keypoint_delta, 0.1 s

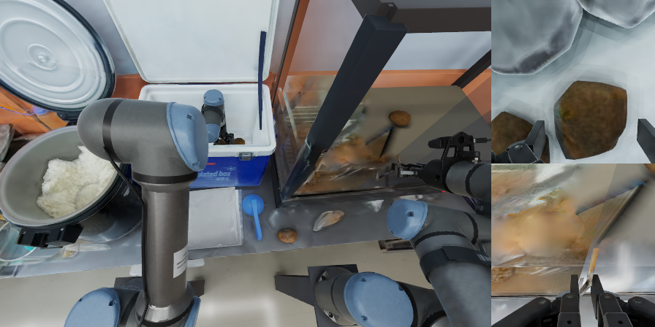R 477 547 286, -5 82 58, 100 0 9, 13. L -104 874 580, 0 100 0, -92 0 38, 81. Camera 942, 2 88 47, 100 -3 0

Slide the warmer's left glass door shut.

R485501498505500501496500500 L500500500500500500500499500
